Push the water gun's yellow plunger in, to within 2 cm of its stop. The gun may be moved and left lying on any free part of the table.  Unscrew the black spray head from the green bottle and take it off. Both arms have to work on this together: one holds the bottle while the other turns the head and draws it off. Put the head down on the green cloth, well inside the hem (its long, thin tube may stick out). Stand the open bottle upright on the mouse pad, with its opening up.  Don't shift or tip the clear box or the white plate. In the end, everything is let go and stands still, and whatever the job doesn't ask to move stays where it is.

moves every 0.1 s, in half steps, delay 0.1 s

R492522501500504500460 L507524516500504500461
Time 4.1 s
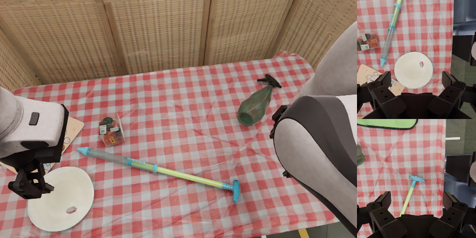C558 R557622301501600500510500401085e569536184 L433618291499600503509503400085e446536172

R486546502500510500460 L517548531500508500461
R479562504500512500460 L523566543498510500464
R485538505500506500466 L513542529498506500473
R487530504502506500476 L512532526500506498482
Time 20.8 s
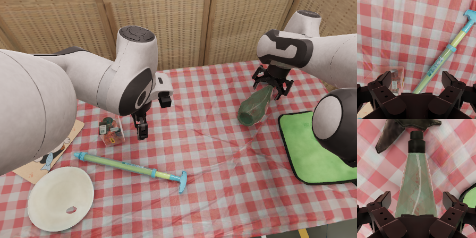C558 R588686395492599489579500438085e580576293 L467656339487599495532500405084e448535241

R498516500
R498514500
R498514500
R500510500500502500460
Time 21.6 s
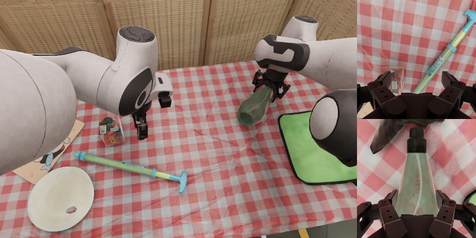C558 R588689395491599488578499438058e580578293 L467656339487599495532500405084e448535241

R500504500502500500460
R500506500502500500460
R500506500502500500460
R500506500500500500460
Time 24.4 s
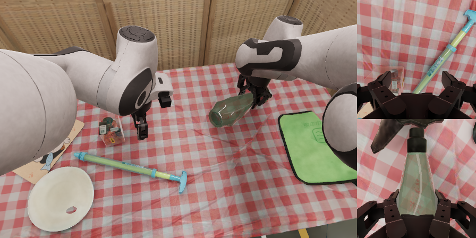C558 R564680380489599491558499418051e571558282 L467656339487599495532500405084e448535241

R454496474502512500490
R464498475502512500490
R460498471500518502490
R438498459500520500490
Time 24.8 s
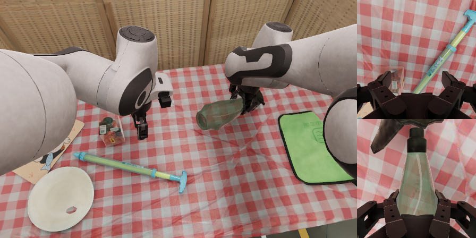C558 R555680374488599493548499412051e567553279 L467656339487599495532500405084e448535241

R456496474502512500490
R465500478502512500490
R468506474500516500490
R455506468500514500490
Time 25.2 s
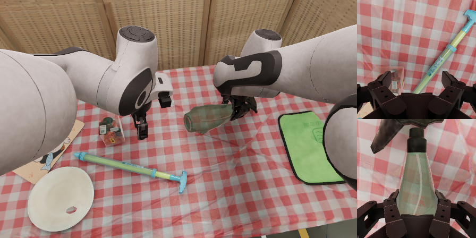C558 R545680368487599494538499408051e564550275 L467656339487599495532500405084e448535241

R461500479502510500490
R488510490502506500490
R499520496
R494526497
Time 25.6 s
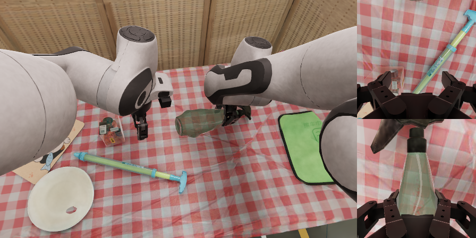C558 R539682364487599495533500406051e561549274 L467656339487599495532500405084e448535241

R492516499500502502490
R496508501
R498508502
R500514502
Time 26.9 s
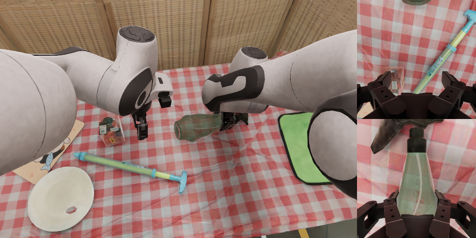C558 R538689363487599495532500405051e561552277 L467656339487599495532500405084e448535241

R500498500500500500534
R500500498500500500525
R500500498500500500516
R500500498500500500508
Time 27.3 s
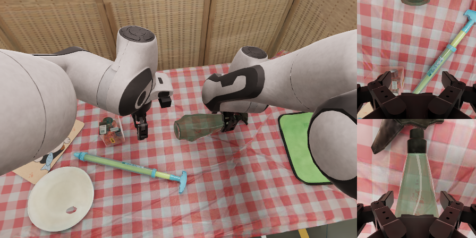C558 R538689363487599495532500405081e561552277 L467656339487599495532500405084e448535241

hold
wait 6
R504470503
R508440503
R508436501
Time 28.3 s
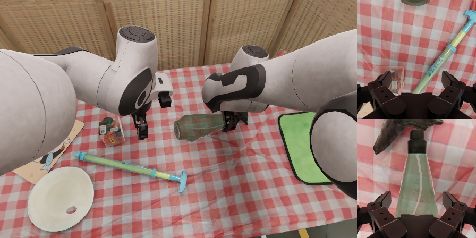C558 R539685364487599496532500405085e561551276 L467656339487599495532500405084e448535241

R516444493496506501500
R520452489491510503500
R524448490491508505500
R524446488489512506500 L529502511
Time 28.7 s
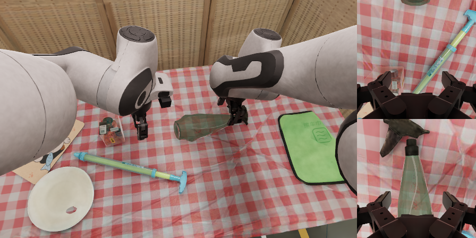C558 R542673363485599493528498404085e563545270 L467656339487599495532500405084e449536242

R527458482484518507500 L557504520
R530466481485518505500 L565506522
R529458485487516506500 L559504521
R525456482484518507500 L555502522500498500500
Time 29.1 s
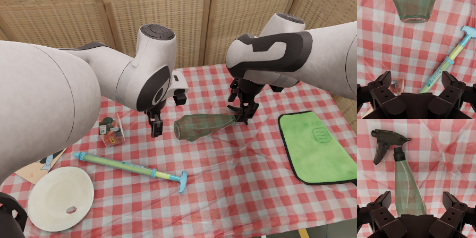C558 R548664359479597486516489402085e566542265 L478657342487599496531500405084e451538246

R525460482484516507500 L557502520
R531460485486516508500 L560506519
R527458484484518507500 L557504522
R525458486486516508500 L555502522
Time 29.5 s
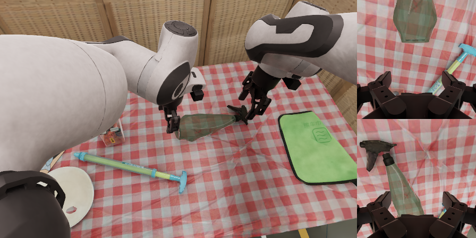C558 R554655356472594479504479402085e569540262 L490658346487599495532500405084e455542251

R526456488486516508460 L559504521
R525458484484518507460 L559504523
R523460486484516507464 L555504522500498500500
R524458490484518507473 L557504522
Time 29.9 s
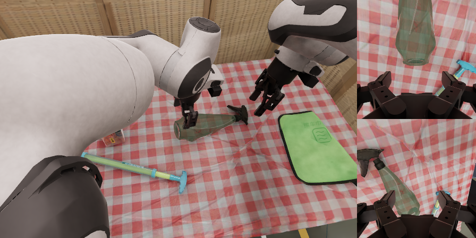C558 R560646352463589474493469405067e571539260 L503659351487599495532500405084e460547257

R522458488484520507483 L561504523
R522460488487516506493 L557504522
R522456490487516506500 L557508520
R520454487484518507500 L559508523
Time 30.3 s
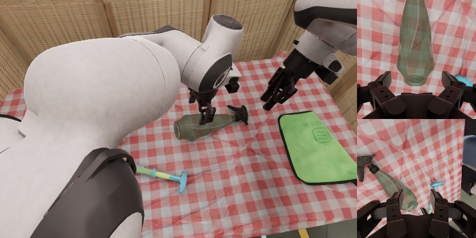C558 R565638350455585471482459411045e573539259 L515660355487599495533500405084e465554262

R522458490486516508500 L557508522
R526458490486516508500 L559510521
R520460489484516507500 L555512522
R520460491486516508500 L551512521
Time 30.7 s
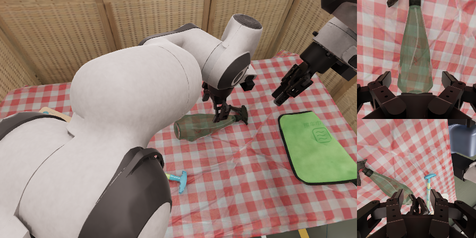C558 R569629347447579468473449418045e576538258 L527663359487599495533500405084e471562267

R513478496491510505500 L530506513
R509484497493506503500 L522502512
R507482497491506503500 L522502512
R511478496493508503500 L529508511
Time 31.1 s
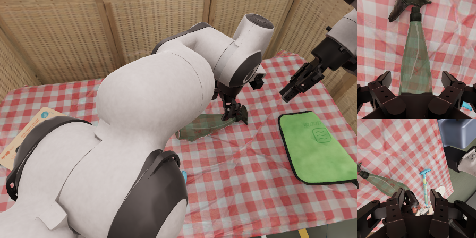C558 R572624346442575468469443424045e577538258 L534664362487599495533500406084e476569270

R513482496495508503500 L523508506
R507488497496506501500 L515500509
R503488496496504501500 L511498508
R505488497496504501500 L513504506
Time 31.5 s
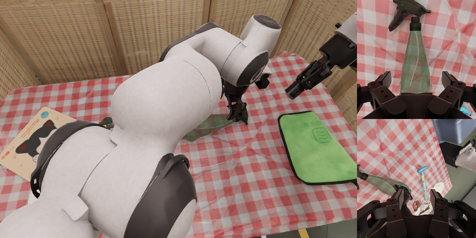C558 R574621345439573468466440428045e578538258 L539666363487599495533500406084e479575271

R507488497495504503500 L513506504
R507490497495504503500 L513502506
R504492501 L509498506
R502496502 L504498503
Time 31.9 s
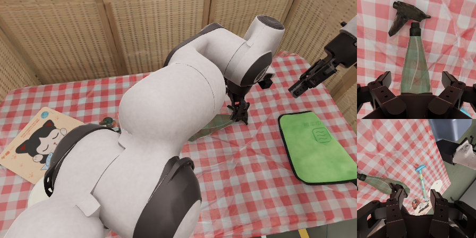C558 R575619344437571468465438430045e579538258 L541667364487599495533500405084e480578272

hold
hold
hold
hold
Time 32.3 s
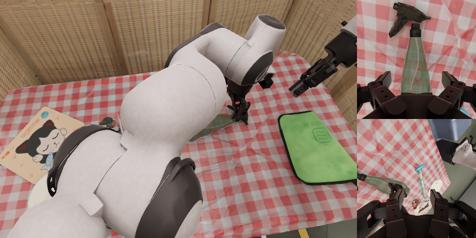C558 R575618344437571468465437430045e579539258 L542667364487599495533500406084e481579272

hold
hold
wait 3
L494530499
L488560498
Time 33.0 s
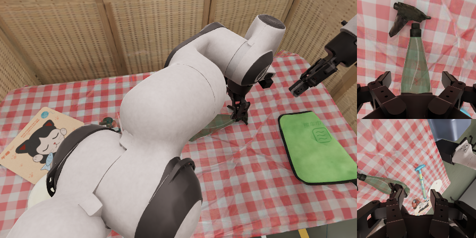C558 R575618345437571468465437430045e579539258 L541667364487599495533500406084e481579272

L488568500
L492556501
L494538501
L492536501
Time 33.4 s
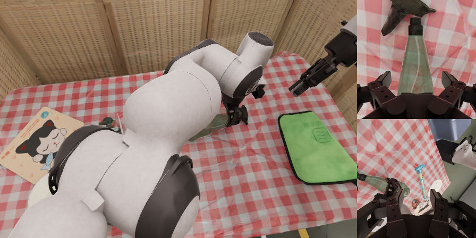C558 R575618345437571468465437430045e579539258 L539679363487599495533499406084e480581274

L491536503
L496526501
L498518502
L498516502
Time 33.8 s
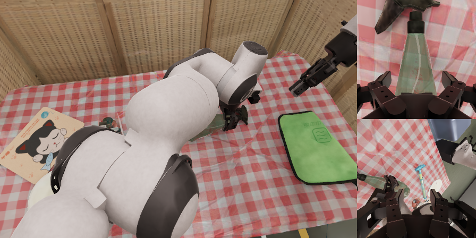C558 R575618345437571468465437430045e579539258 L538685363487599495533499406084e480583274

L498518502
L498518502
L500514502
L498514502
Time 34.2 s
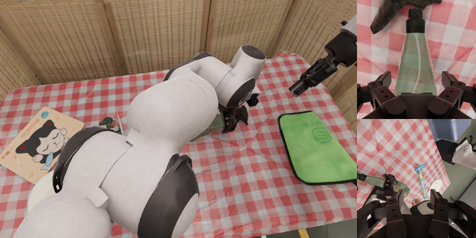C558 R575618345437571468465437430045e579539258 L537689363487599495533499406084e480584275

L500510502
L500504502500500500460
L499500504500500500460
L500500502500500500460
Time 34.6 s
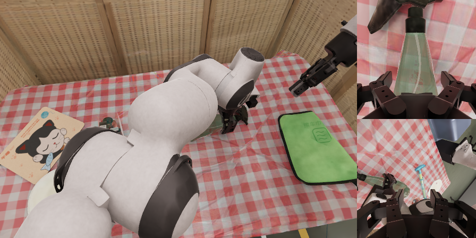C558 R575618345437571468465437430045e579539258 L537690363487599495533500406077e480584275

L500502502500500500460
L500502500500500500460
L502504500500500500460
L502504500500500500460
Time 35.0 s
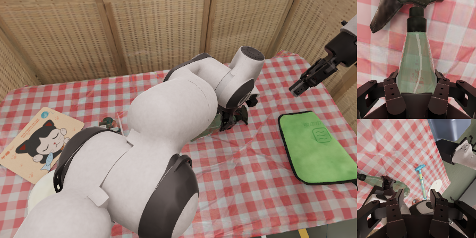C558 R575618345437571468465437430045e579539258 L537689363487599495533500406052e480584275

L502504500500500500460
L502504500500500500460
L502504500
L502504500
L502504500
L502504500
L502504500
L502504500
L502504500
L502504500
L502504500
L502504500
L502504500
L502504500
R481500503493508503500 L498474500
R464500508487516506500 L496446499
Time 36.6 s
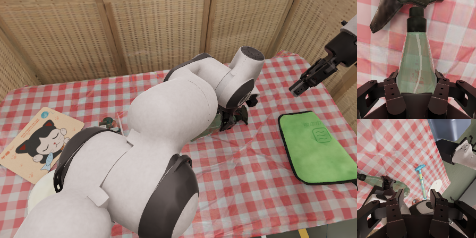C558 R575618345436570468464436431045e579539258 L537689363487599495533500406052e480583275

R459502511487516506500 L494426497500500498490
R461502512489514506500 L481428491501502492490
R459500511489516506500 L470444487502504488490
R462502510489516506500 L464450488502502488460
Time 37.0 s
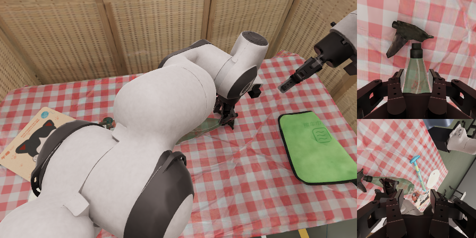C558 R567618347430564469460428442045e578539260 L535676363490599496532500405037e476574272

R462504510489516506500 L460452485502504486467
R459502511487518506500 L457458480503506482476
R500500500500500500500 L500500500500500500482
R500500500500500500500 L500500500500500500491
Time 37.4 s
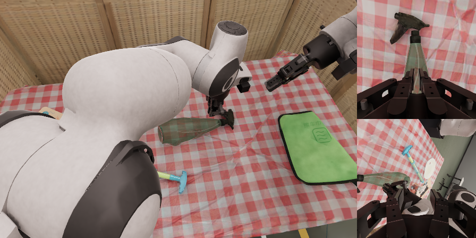C558 R559618349424559472458423452045e578540260 L527667360499600498530499404005e468561267

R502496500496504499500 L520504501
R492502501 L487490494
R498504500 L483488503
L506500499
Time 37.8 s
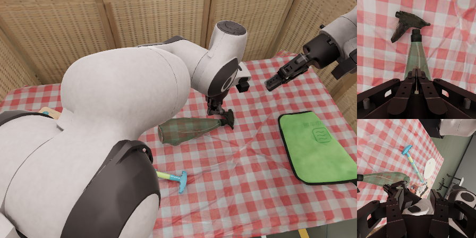C558 R559618349424558472458422454045e578540260 L527667361499600499529499404001e468560267

L505502497
L495496505
L491496503
hold
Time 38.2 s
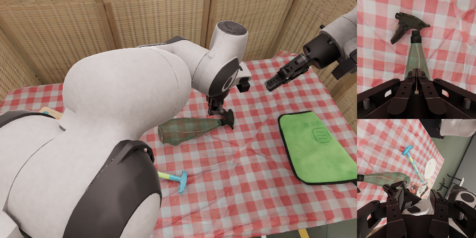C558 R560618349424558472458422453045e578540260 L528667361499600499529499404001e468561267

L503500496
hold
hold
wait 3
L490506500499498506540
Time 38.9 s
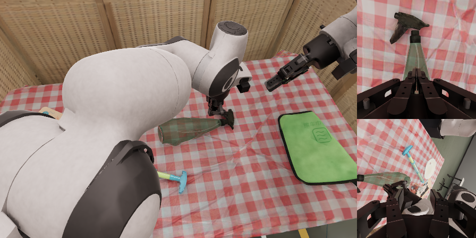C558 R560618349424559472457422453045e578540260 L528667360499600498529499404001e468561267

L480510499496496513540
L476514500495496517540
L482512501497496518540
L486520502498498510540
